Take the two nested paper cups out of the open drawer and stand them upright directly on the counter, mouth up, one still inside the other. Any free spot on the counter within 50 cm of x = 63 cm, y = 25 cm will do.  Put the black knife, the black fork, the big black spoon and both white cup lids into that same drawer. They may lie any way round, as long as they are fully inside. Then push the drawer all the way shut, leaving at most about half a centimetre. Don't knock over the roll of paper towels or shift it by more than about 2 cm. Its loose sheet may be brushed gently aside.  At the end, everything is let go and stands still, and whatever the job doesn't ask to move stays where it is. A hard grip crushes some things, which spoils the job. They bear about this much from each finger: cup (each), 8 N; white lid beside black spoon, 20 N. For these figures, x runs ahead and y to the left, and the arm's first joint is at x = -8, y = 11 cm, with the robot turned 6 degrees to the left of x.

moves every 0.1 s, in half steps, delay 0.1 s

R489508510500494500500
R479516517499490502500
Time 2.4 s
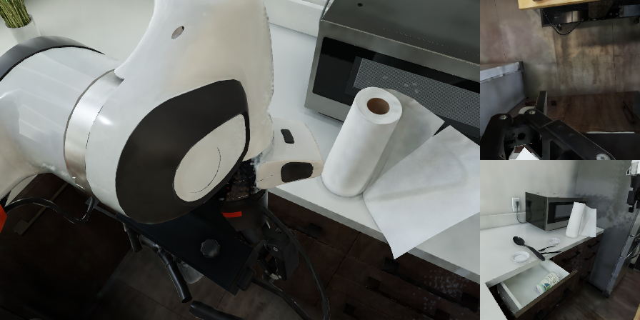C554 R501619291507597478420518557088e429561208

R451538545501474502500
R426558567503462505500
R402578588504450507500
R390588595504444507500
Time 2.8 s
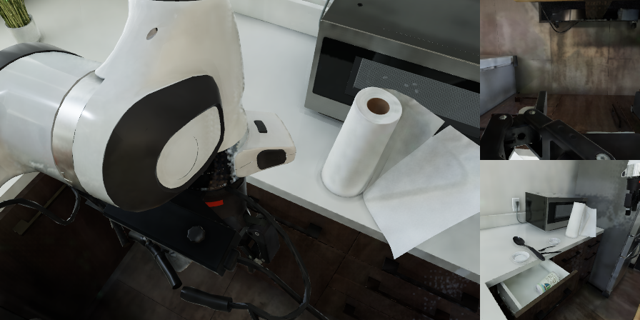C554 R494624298508598479413517547088e431561208

R384592599506440510500
R384594599506438510500
R386594600505438512500
R386592602505438512500
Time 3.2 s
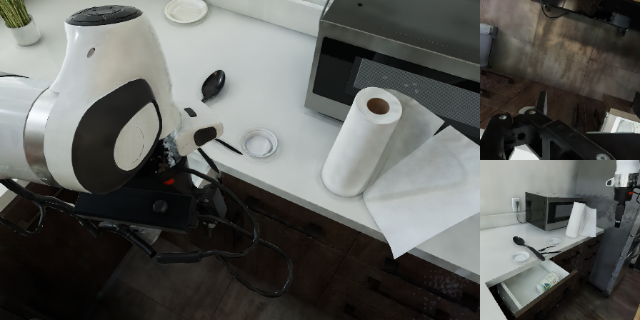C554 R476637313510598484403513519088e435559210

R386592602503440511500
R385592604503440511500
R385592606503438511500
R384592608503438511500
